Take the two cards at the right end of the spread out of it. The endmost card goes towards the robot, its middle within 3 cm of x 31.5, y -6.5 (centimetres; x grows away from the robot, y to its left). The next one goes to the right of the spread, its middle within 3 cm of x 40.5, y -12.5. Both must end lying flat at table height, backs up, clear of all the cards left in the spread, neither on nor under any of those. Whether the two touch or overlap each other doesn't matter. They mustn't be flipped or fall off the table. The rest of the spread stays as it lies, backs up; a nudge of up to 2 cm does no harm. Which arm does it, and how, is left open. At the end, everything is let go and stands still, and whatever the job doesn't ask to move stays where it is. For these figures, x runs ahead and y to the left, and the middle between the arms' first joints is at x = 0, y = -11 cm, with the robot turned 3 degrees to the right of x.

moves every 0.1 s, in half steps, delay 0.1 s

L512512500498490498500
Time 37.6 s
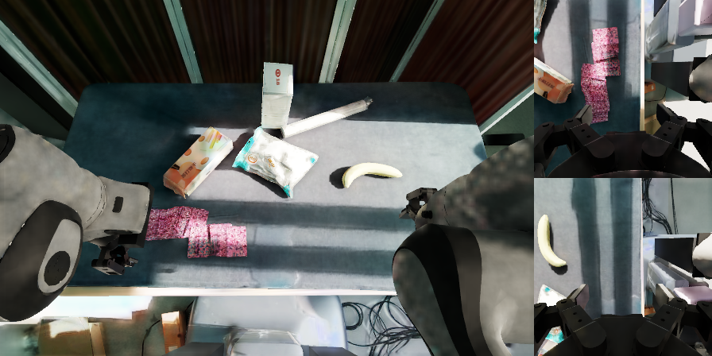C566 R560637281501600502495502400085e554556160 L434640284502600499498499400085e430555166

L524524501496482497500
L546546503493468493500
L562558507490456490500
L579578512486442487500
L590588517486432487500
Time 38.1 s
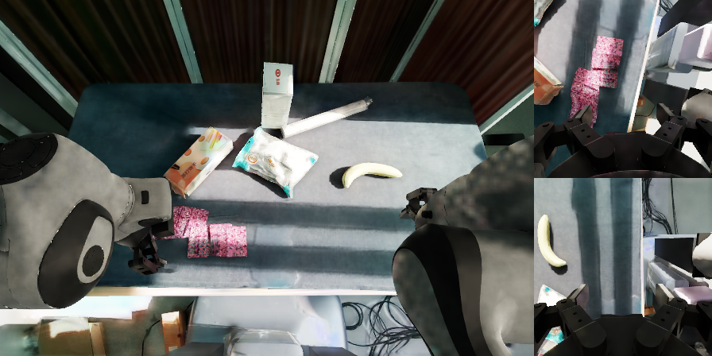C566 R560637281501600502495502400085e554556160 L444650284509599494527492404085e431552173

L598598522484428487500
L595598526485424485500
L589598533485424483500
L585600534485424485500
L577598532485428485500
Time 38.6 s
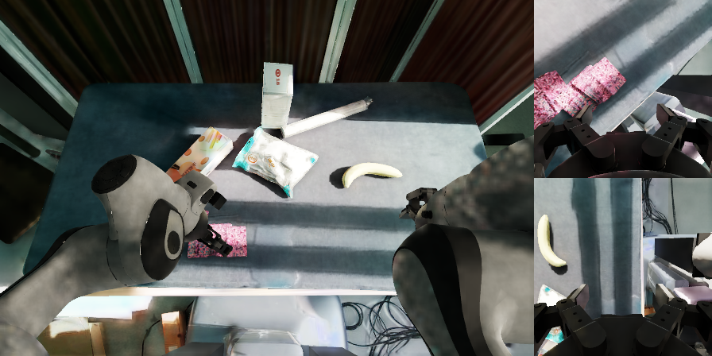C566 R560637281501600502495502400085e554556160 L467675290528596493580472446085e435548198

L570594535487432485500
L552580533490442488500
L541572527490450490500
L529548520493464493500
L517536516497476493500
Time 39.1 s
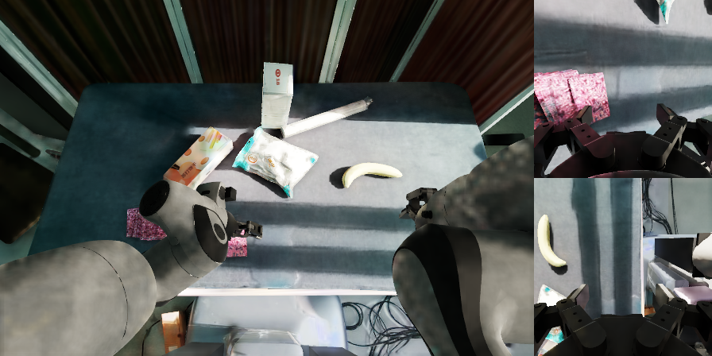C566 R560637281501600502495502400085e554556160 L481697297540592500592460499085e440551225

L506514509498488498500
L502504502
L500500500
hold
hold
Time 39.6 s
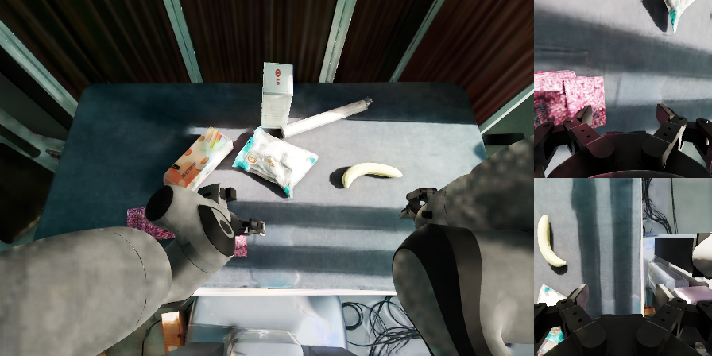C566 R560637281501600502495502400085e554556160 L483700298542591503591458507085e441553231

L502516500
L502530502
L503538505
L503532505
L504520503
L502518502
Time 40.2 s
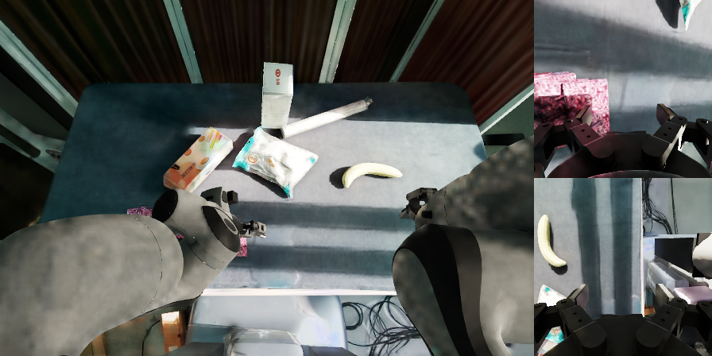C566 R560637281501600502495502400085e554556160 L483707298542591502591458507085e442556237

L502520500
L502524498
L514520480
L523510466
L535500450
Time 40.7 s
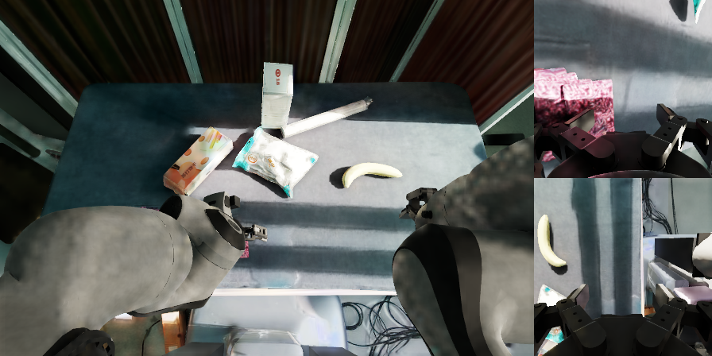C566 R560637281501600502495502400085e554556160 L485711296542591502590458507085e443558241

L536498442
L537500438
L536500442
L530502453502500498500
L522500464
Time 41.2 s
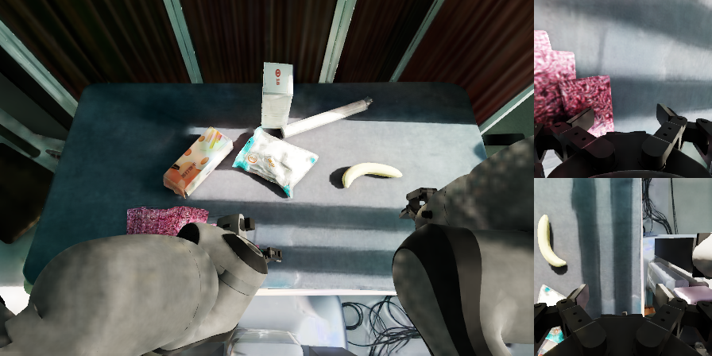C566 R560637281501600502495502400085e554556160 L494711282542591502590458507085e447557236

L508500483
L501500494
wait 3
L493498503
L489492506
L491474506500502500500
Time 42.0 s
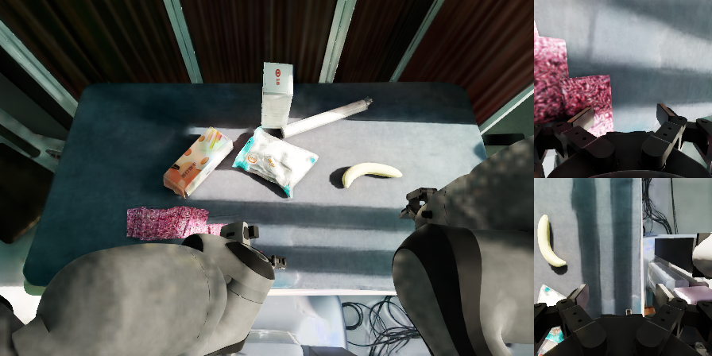C566 R560637281501600502495502400085e554556160 L496710279542591503590458507085e448556234

L496458501
L488462508498502500500
L476474516498504502500
L455492538
L442498551500504500500
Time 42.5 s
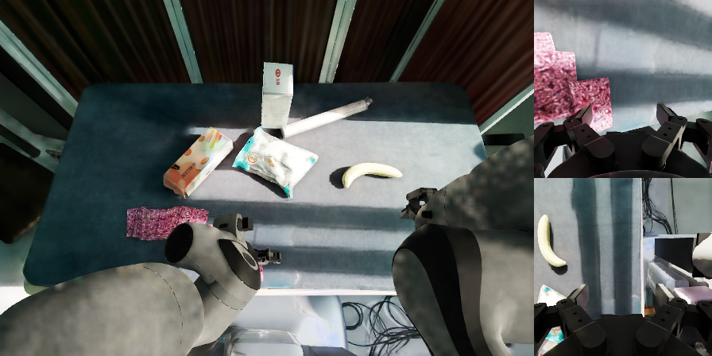C566 R560637281501600502495502400085e554556160 L491703282542591502591458505085e444552227

L437500556
L439502557498504500500
L456502544
L469500530498504500500
L490500510
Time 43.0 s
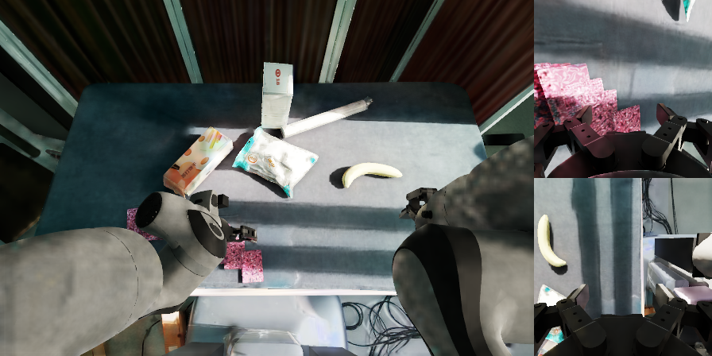C566 R560637281501600502495502400085e554556160 L477703295542591501591458503085e439553231

hold
hold
hold
L514500491
L524500481
L544500464
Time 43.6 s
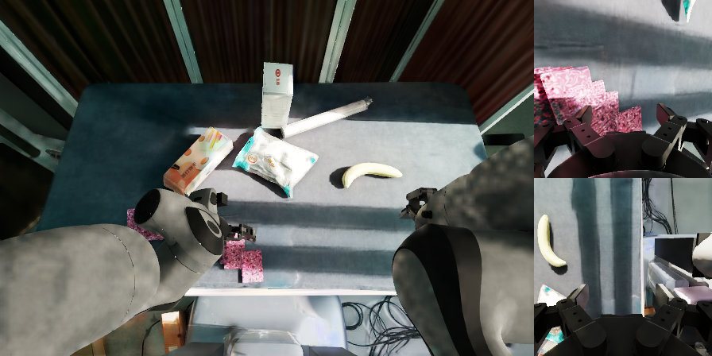C566 R560637281501600502495502400085e554556160 L477703295542591500591458502085e440553231

L554498454
L564498446
L564498446
L552502456
L539504467
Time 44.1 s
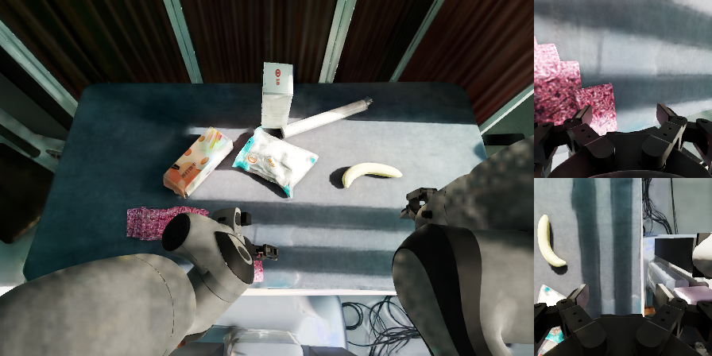C566 R560637281501600502495502400085e554556160 L492703282542591500591458502085e444553228

L517514485
L505526495
L502528502
L502522502
L499516504
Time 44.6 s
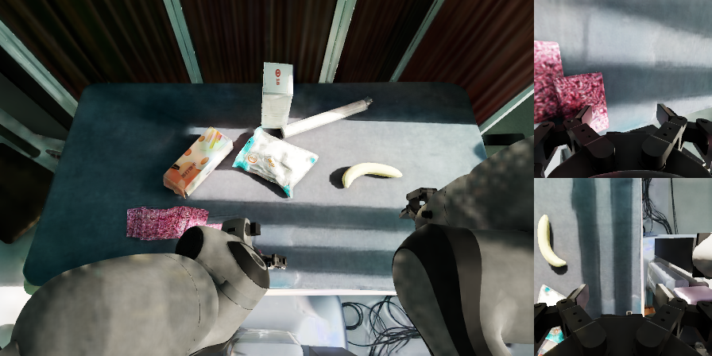C566 R560637281501600502495502400085e554556160 L496708279542591500591458502085e447555232

L497518504
L489516514
L481510525
L470502535
L468500534
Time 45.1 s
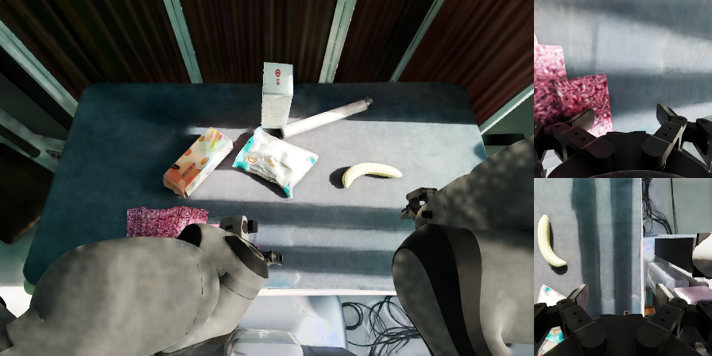C566 R560637281501600502495502400085e554556160 L494711282542591501591458502085e447557236

L469502530
L474502527
L487502514
L497502505
hold
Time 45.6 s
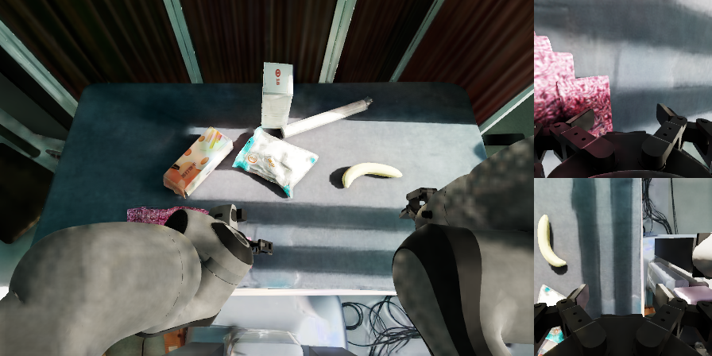C566 R560637281501600502495502400085e554556160 L488711288542591500591458502085e445557238

hold
L541500500
L582502501
L567502502
L516504501
